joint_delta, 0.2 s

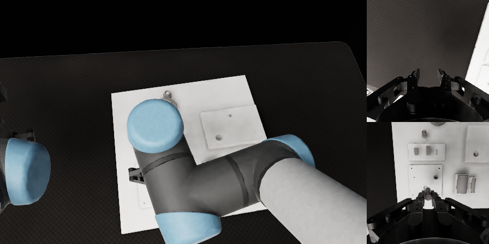R joints -160 -82 125 -138 -91 11, 399 33 92, 10 1 -100, 15 -99 0, 15. L joints -187 -93 125 -122 -90 -24, 422 331 141, 0 0 -100, 28 -96 0, 42. Camera 153 -8 760, 50 0 -87, -1 -100 0

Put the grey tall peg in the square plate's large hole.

R508504497499499509485
